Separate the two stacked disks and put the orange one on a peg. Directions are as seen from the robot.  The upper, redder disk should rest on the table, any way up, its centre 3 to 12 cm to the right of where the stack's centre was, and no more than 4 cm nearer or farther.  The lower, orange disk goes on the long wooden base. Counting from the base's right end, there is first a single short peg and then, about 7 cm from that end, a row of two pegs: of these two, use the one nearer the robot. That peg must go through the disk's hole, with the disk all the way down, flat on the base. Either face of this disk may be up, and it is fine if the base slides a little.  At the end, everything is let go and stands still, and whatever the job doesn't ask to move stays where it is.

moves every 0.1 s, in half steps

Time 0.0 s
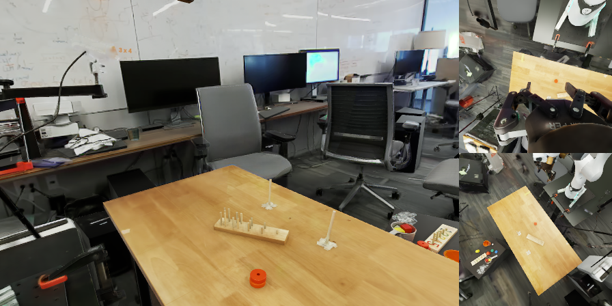C517 R496485332510598482427520565083e384414285

R503526512500498500500
R506554523502496502500
R511604545504494502500
R515642563504494504500
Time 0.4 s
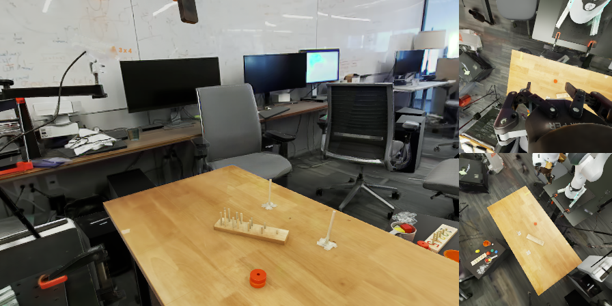C517 R496490334510598482425520564083e386413285

R516668575506494503500
R516678579507494505500
R516678581507494505500
R516676581507494505500
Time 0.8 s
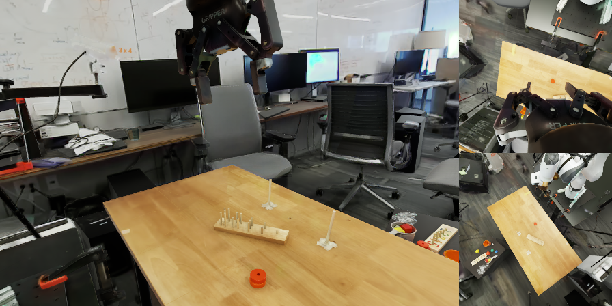C517 R499519345509598485421516560083e400410293

R518676581507492505500
R518676581507492505500
R520678580507492507500
R522678580507492507500
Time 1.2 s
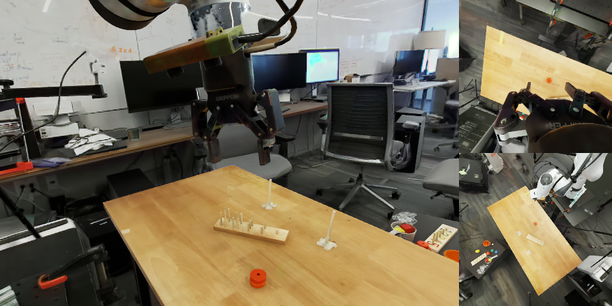C517 R500544355507599489418512555083e418410306

R524680580507492505500
R529680581507492505500
R533682583507490505500
R535684581507490505500
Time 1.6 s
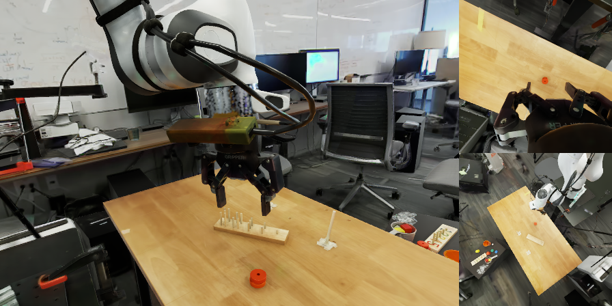C517 R502570365504600493415507552083e439419321

R537686581504490504500
R536690579504490504500
R534672571504490502500
R532654561506490501500
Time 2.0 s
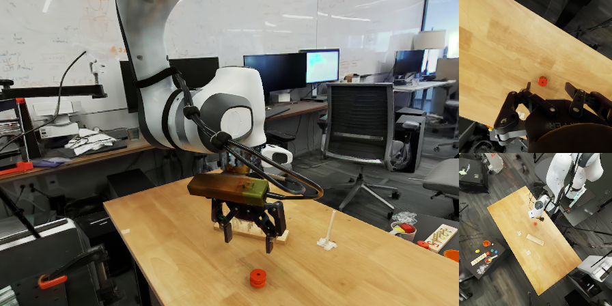C517 R503593373501600496412503547083e456433333

R529616545506492501500
R528586533506492501500
R525554526506490501500
R522532518506490499500
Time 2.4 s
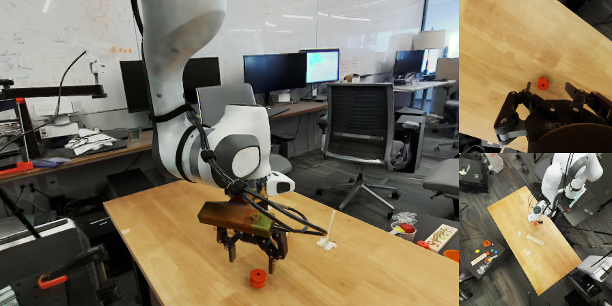C517 R505609378499600498411501545083e465446339

R519516512506492499500
R515506510504494500500
R511502509
R509500509
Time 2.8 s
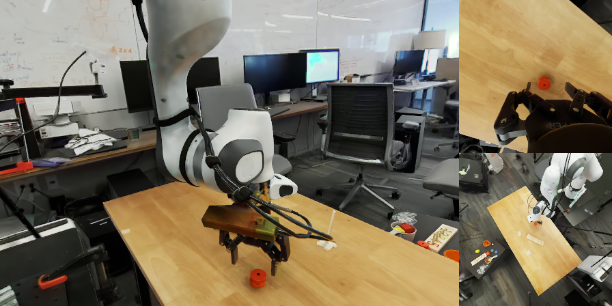C517 R506610378499600499410500544083e466448339

R509500507
R509500507
R509502505
R506502503
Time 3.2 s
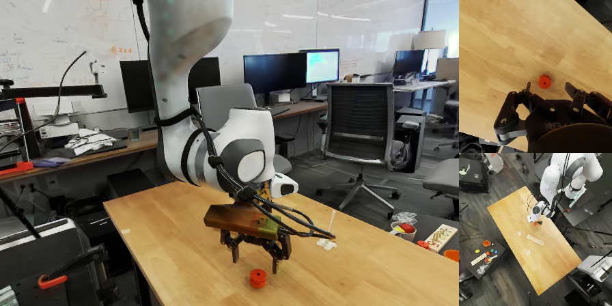C517 R507610379500600500409500542083e467448338

hold
hold
hold
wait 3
R504514502500500500489
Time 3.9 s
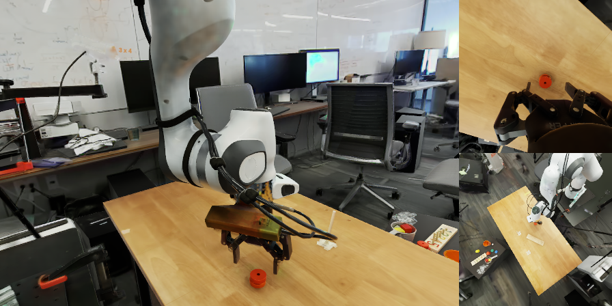C517 R507610380500600500409500542082e467449338

R507530507500500500488
R509534507500500500491
R509534509
R507524507
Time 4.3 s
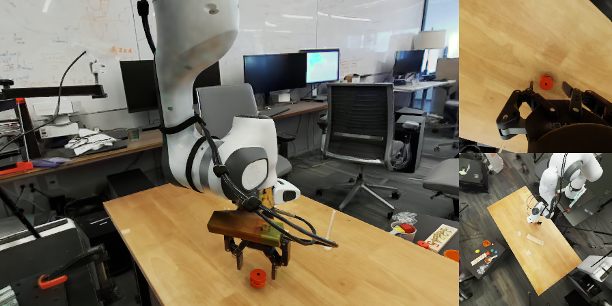C517 R508614380499600500409499542072e469452339

R507514505
R504506504
R504502504
hold
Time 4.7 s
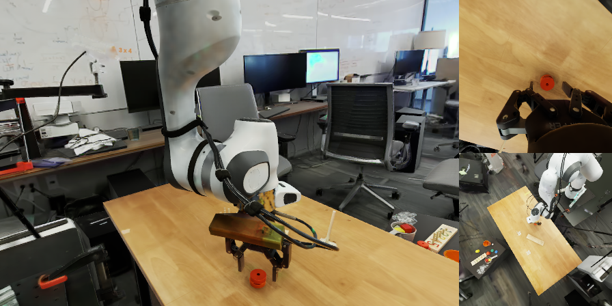C517 R508615381499600500409499542072e469453340

hold
hold
hold
hold
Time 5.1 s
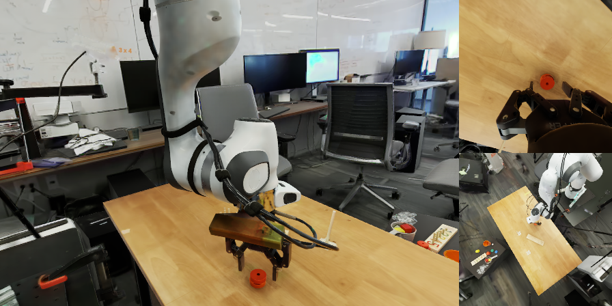C517 R508615381499600500409499542072e469454340

hold
R502500498498500498460
R502500496498500498460
R502500498500500498460
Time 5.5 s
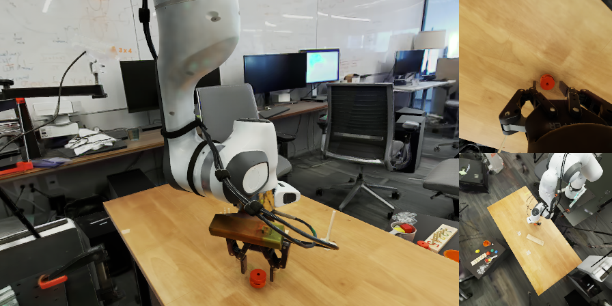C517 R508616381500600500409500541054e469454340

R500498498500502500460
R500498498500502500460
R500498498500502500460
R503488492500502500464
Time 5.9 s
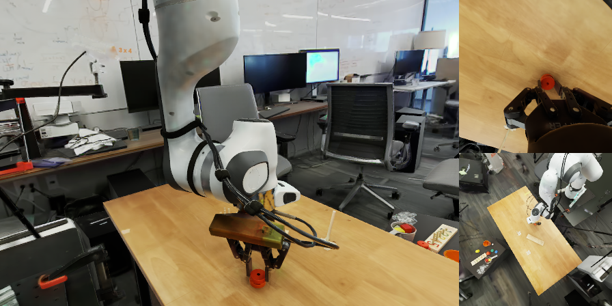C517 R509616381500600500409500541036e469454340

R507476485500502500464
R520474462500502500464
R532472442
R540486421
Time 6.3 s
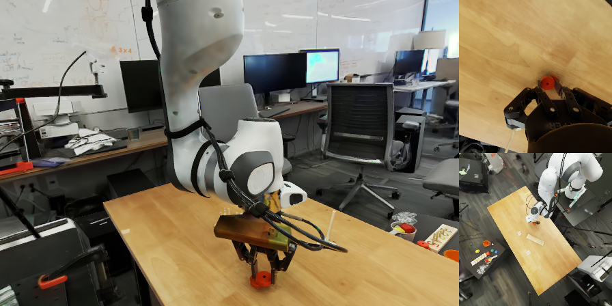C517 R513615377501600500410501543036e470453338

R543500407
R528512425
R515520450
R500520478
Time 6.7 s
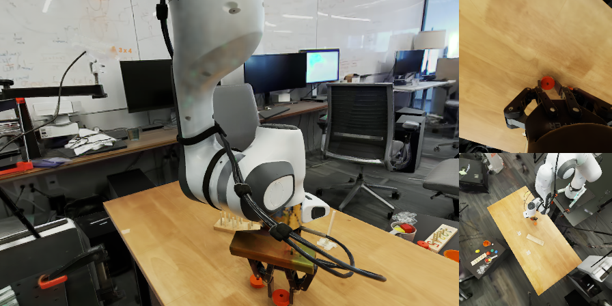C517 R519616365501600499410501543036e474454332

R494520497
R494512505
R498506504
R501502506
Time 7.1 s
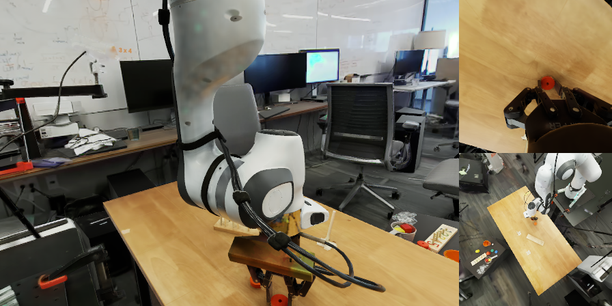C517 R518618365500600499410501543036e475455332

R501502506
R500500504502498502536
R498500504502498502536
R498496504502500502536
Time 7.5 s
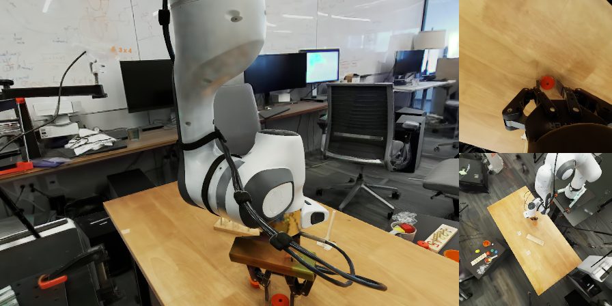C517 R518618365500600499409501542048e475455332

R498494502500500502529
R496482504500500502519
R493472509500500502510
R479464526
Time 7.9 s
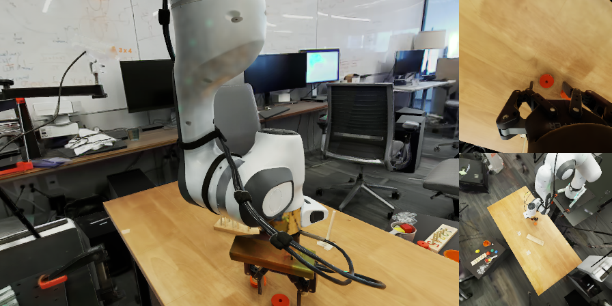C517 R518618367500600500409500541072e474455332

R466460542
R452468559
R439480569
R442494556494506503500
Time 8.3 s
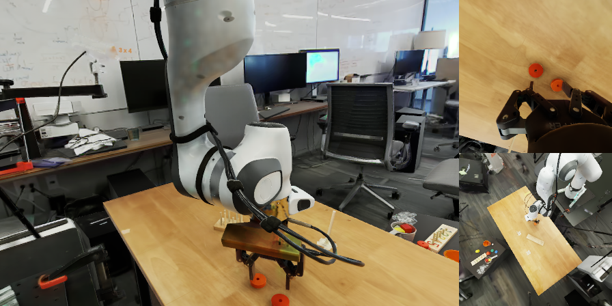C517 R513616377501600502408500539071e472455336

R452506539494506503500
R471510515494508503500
R485512495494508501500
R497508488494510501500
